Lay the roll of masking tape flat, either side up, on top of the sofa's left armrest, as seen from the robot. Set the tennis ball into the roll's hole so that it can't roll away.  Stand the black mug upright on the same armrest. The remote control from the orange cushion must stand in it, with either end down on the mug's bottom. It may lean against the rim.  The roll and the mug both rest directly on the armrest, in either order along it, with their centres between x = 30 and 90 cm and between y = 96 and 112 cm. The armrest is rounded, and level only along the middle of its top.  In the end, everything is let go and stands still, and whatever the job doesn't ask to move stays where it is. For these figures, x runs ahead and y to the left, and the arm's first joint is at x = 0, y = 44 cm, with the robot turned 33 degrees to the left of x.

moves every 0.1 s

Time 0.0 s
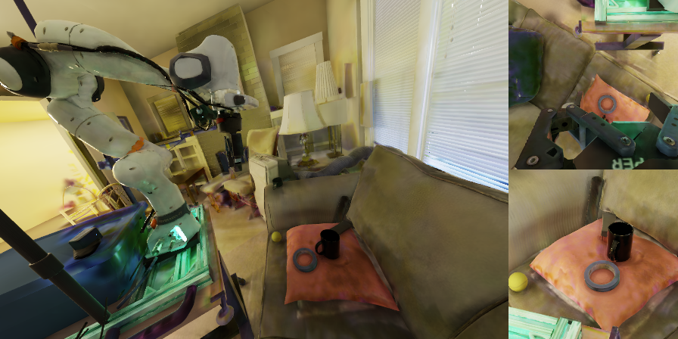C520 R479537361484597484465510593088e375439376

R503507500500500499460
R506515501501501499460
R514536502502502497461
R521554503503503495470
R526572504504505494480
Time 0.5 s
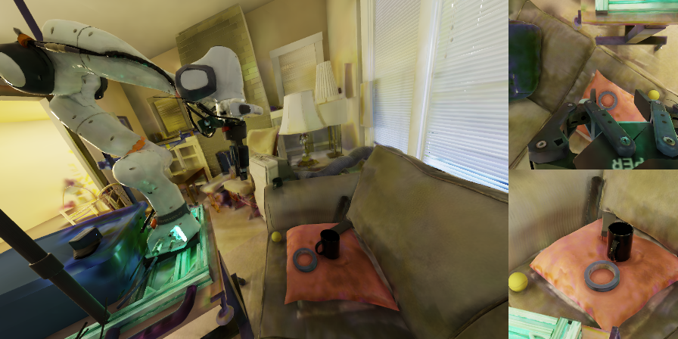C520 R483546362488598485465510593052e380438377

R529582506505507493489
R531587506505507493500
R532588506505507493500
R534588506505507493500
R535588506505507493500
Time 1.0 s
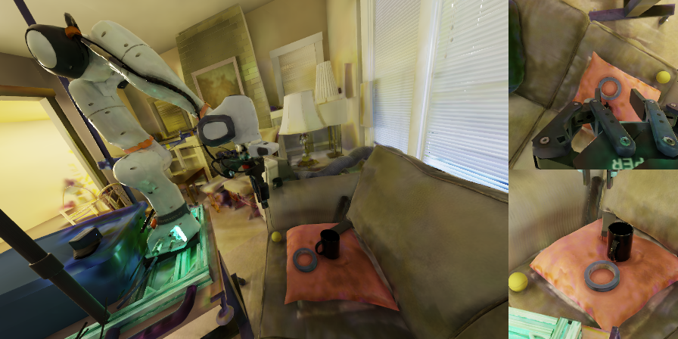C520 R494577365498600494473506596045e407436379

R536589504504506493500
R536590501503505493500
R538590498502504493500
R540591499502503493500
R541592498502503493500
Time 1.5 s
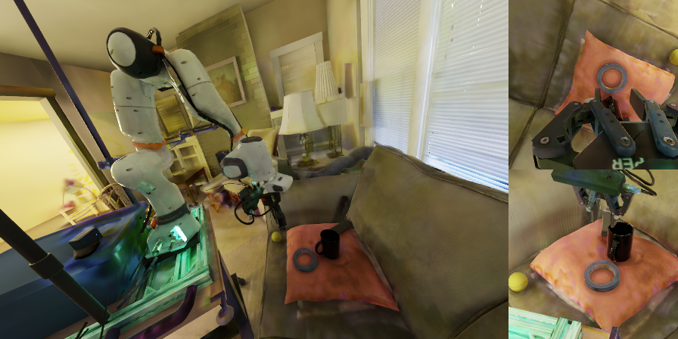C520 R505608368508600499481503598045e442449383

R541593498504504492500
R538592498504504493500
R535592499504504494500
R530582500503503496500
R527572501501501497500
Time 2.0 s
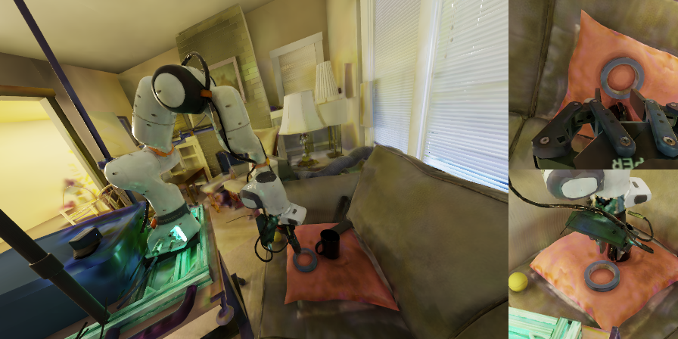C520 R513639368513599502486500599045e466474369

R523552502500500497500
R519536501500499497500
R515519500500499497500
R512508499
R510502498
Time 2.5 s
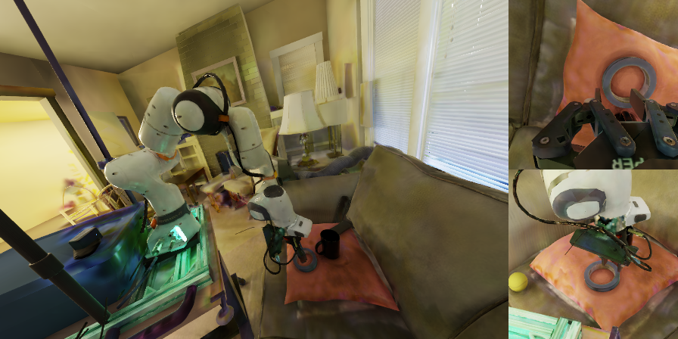C520 R517650368514599503486499599045e472487367

R508499498
R506499498
R504500499
R502500499
hold
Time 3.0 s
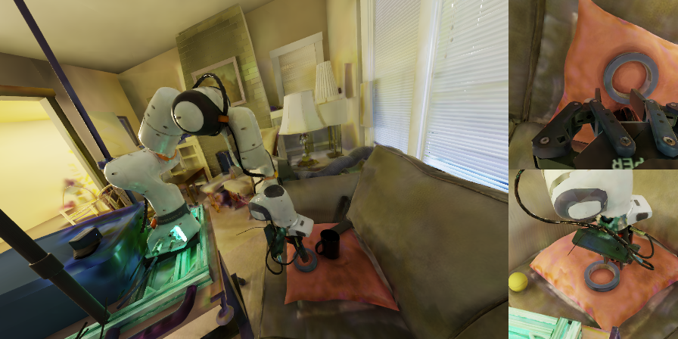C520 R519650368516599503485500599045e472487366

hold
hold
R502510501
R504519502
R506532503499500500500
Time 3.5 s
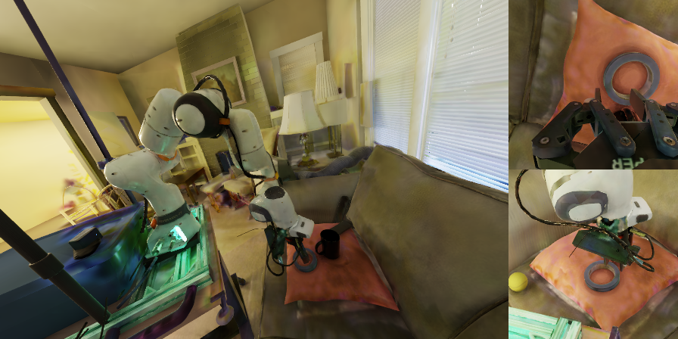C520 R519652368516599503485499599045e473490365

R508540503
R508541503
R508532502
R508527500
R508522499
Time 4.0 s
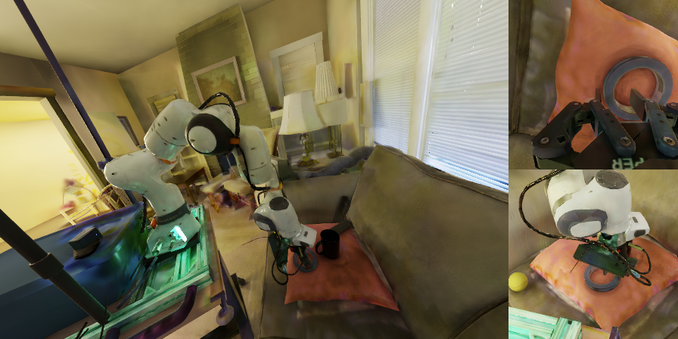C520 R521664370516599504485499599045e476501365

R507519498497500500500
R505517498497500501500
R504514498497500501500
R503512498497500501500
R503511498
